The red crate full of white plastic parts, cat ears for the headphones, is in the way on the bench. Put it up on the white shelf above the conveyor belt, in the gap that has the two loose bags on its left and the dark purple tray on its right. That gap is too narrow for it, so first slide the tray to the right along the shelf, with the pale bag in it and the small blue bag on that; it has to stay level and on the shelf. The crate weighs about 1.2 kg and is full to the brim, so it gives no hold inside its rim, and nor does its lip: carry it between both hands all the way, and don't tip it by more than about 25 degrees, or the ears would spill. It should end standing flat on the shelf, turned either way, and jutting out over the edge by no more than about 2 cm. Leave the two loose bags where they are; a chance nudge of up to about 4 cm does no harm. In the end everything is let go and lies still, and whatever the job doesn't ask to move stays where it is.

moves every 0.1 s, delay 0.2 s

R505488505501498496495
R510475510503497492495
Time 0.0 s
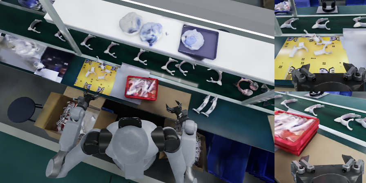C571 R573797328475563574595502530089e576751182 L410790351517558580598500480090e378748203

R515459516505495487486
R518452519506494485489e540483512
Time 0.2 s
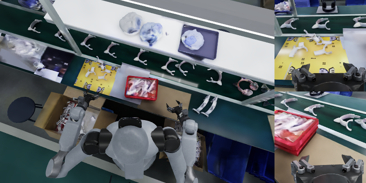C571 R576791330478563574594495533085e580751183 L410790351517558580598500480090e378748203

R520447521507493483483e544478514
R520450519506493483489
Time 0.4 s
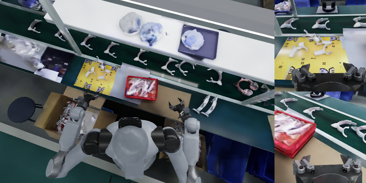C571 R579783334480562576593486535077e586749185 L410790351517558580598500480090e378748203

R519449519506493483484
R520449520507493483489e535478518
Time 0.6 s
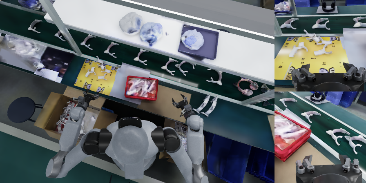C571 R583773338484561578588473539068e594745189 L410790351517558580598500480090e378748203

R520448520507493483483e534473518
R522452519506494483488
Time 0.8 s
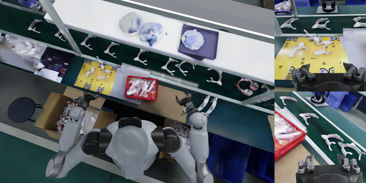C571 R587762342487559580582461542059e601741192 L410790351517558580598500480090e378748203

R521451519506494483484
R522451519506494483489
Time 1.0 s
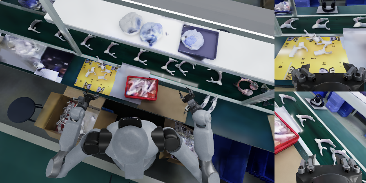C571 R592750347491556582572447544048e609736198 L410790351517558580598500480090e378748203

R522450519506494483484e523476520
R522451519506494483488e521476519
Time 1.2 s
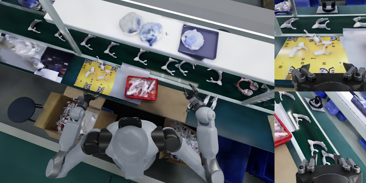C571 R595742350493554584565439545041e612733201 L410790351517558580598500480090e378748203

R522451520506494483484
R523450520506494484489
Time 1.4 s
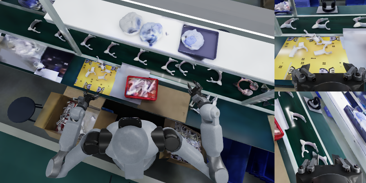C571 R599732354496551586554429545031e617729205 L410790351517558580598500480090e378748203

R524452524504495485485
R526455528503497486489
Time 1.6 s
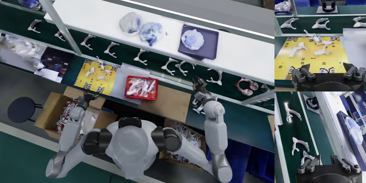C571 R604719359498547588540420544021e622724212 L410790351517558580598500480090e378748203

R527461534500500487489
R529467537498502489494
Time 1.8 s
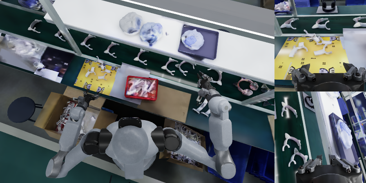C571 R608712364500546589533416544014e625721218 L410790351517558580598500480090e378748203

R523478536496504492495
R521487532495506495500
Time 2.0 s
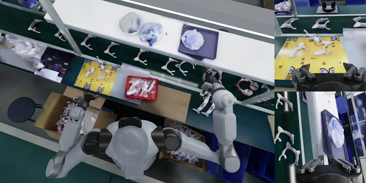C571 R615704373507548587525414545006e630714230 L410790351517558580598500480090e378748203

R517491531495505496500
R513494520497503498500
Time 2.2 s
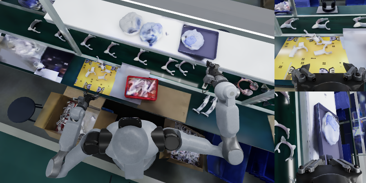C571 R618702378511550586524415547003e631711237 L410790351517558580598500480090e378748203

R512499521496505500496
R517502527493507499500
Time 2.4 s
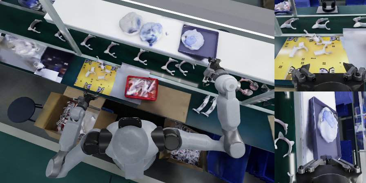C571 R620701383514552584523415548002e632708244 L410790351517558580598500480090e378748203

R514502533492507498500
R512501521495506500500
